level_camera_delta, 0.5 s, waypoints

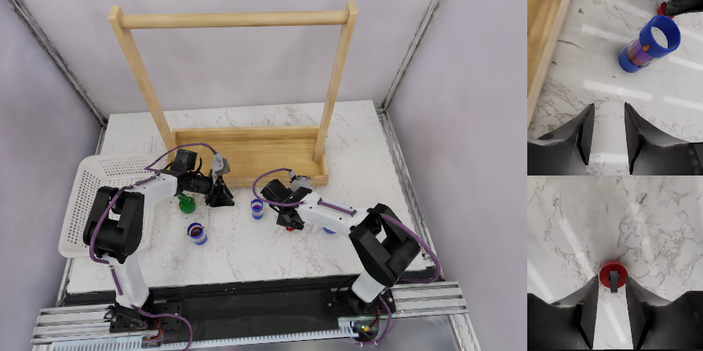R 75 930 364, 12 91 40, 97 -1 -26, 28. L -122 909 439, 89 46 4, 21 -33 -92, 30. Camera 965, -1 87 50, 100 1 0

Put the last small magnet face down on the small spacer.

R500501500500500500472 L500500500500500500501
